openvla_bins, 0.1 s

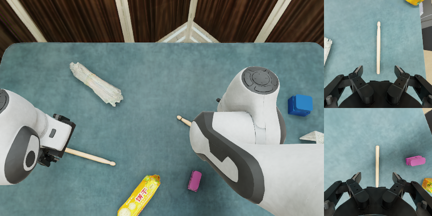R 187 66 743, 1 37 93, -54 78 -30, 85. L -313 115 724, 0 37 93, -27 89 -36, 85. Camera 843, 0 -37 -93

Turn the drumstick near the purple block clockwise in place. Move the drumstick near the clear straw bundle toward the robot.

done
